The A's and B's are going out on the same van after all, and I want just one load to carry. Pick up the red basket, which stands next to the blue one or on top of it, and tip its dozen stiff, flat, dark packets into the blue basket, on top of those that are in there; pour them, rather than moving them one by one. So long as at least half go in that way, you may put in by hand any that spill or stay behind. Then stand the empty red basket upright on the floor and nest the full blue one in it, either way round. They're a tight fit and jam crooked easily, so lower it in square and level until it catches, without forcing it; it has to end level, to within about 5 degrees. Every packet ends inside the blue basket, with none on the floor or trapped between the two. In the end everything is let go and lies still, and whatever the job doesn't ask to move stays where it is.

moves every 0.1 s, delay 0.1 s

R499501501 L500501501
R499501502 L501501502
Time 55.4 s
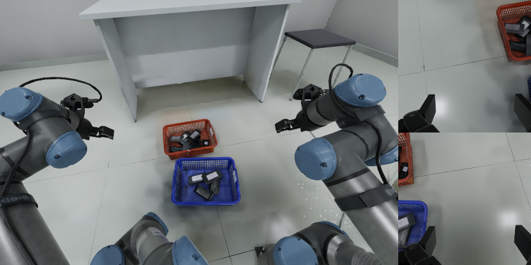C546 R580622366498587549600500505087 L396621361497587550600502503087

R492508511 L504508509
R486514519501499500500 L508514515501499500500
R475525532502498500500 L514525526502498500500
R470530540502498500500 L517531533502497500500
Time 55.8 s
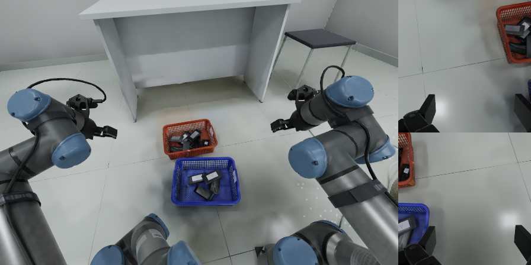C546 R575626372497586550600500506087 L398626366496586551600502504087

R465535547502498500493 L520536539502497500493
R464536548502498500493 L520537539502497499493
R463537548502497500490 L521537539502497499491
R463537548502497500500 L521537540502498500500
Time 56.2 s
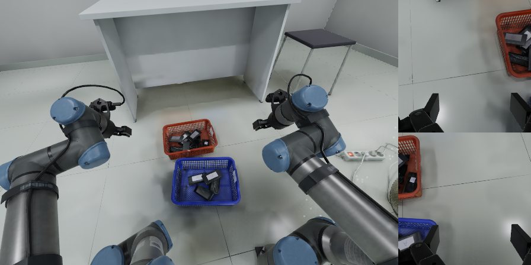C546 R562639388495585553600500509080 L405639380495585553600501508080

R464537548502497500495 L521537540502498500495
R464537548502498500500 L521537540502497500500
R464537548502498500495 L521537539502497499494
R463536548502498500500 L521537540502497500500
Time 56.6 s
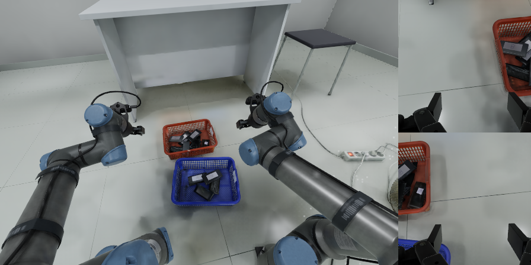C546 R548652405493584555599500512075 L412652395493583555599501511075

R463535549503497500494 L520537540502498500494
R463536549502497500500 L521537540502497500500
R463536549502497500494 L521536540502497500495
R463536548502498501500 L521536540502497500500
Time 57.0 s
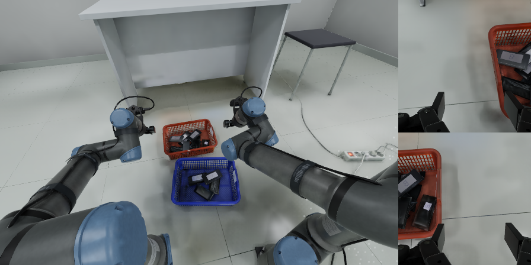C546 R534665422491582557599500515069 L419665410491582557599501515069

R463536548503497501495 L520536540502497500495
R463536548503497500500 L520536540503497500500
R463535548502497500495 L520535540503497500495
R464535547502498500500 L520534539503498500500
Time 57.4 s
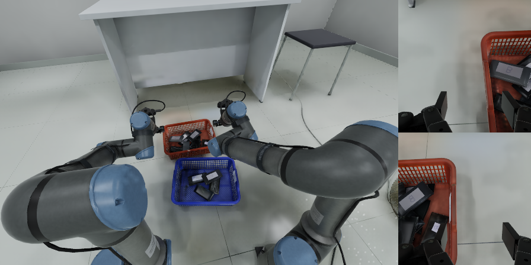C546 R520678439489580559598500518064 L426679424489580559598501518064

R471529538 L517528532
R476523530502498500500 L513522525501498500500
R487512517 L507512514
R493507509 L503506508
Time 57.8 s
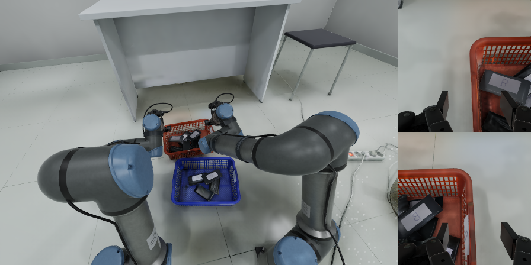C546 R511687451487579560598500520061 L431687434487579560598500520061

R498502502 L501501502
R498501501
hold
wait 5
R500503500 L500503500
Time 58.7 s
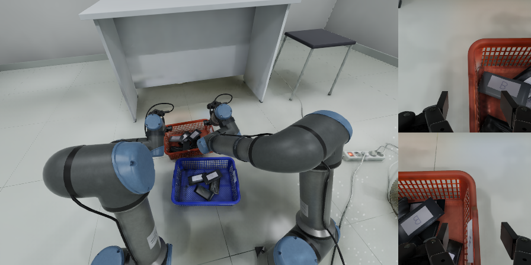C546 R511688451487579560598500520061 L431688435487579560598500520061

R500506501 L500506501
R500519501 L500520501
R501531502 L500532501
R501539501499500500485 L500539500500500500485
R501538501499500500485 L500537500500500500485
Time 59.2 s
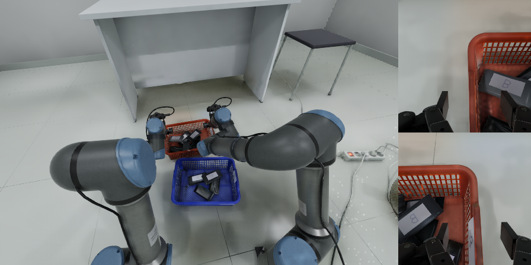C546 R510696452487579560598500520061 L431697436487579560598500520061

R501531499500500500476 L500531499500500500477
R502525499500500500489 L500525499500500500490
R502515499500500499489 L500515499500500500490
R501509500 L500509499
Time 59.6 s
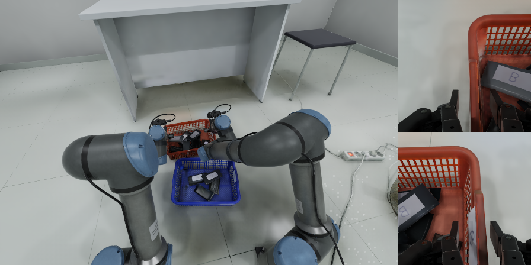C546 R510706452487579560598500521037 L431706436487578561598500520037

R501503500500501500463 L500503499499500500462
R500501499500500500464 L500501499499500500463
R500500499500500500464 L500500499499500500465
R501500499500500500480 L500499500500500500480
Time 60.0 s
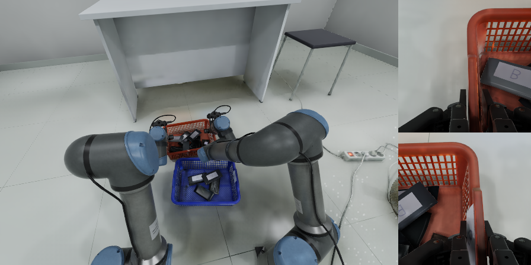C546 R511706452488579561598500520017 L431707435487579560598501521017

R500500499499500500483 L501499500500501499483
R500500499499500500483 L501498500500501499483
R499500499499500500483 L501498500500501500483
hold
